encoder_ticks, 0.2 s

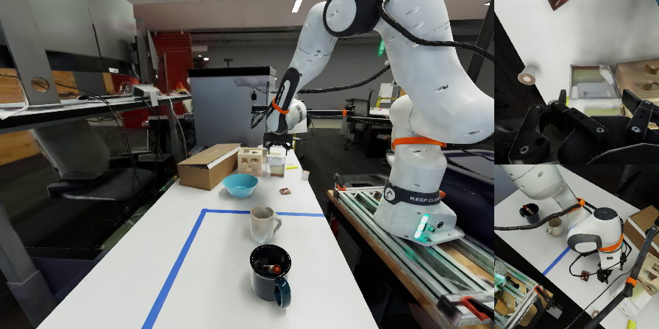R joints -9 27 -47 -132 6 164 52, 281 -515 165, -11 -35 -93, 95 -30 0, 88. Camera 498 482 496, -5 -93 -36, -100 6 -1
1946,2355,1515,544,2113,3915,2636,88

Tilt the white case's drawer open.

1948,2360,1513,547,2115,3919,2632,88
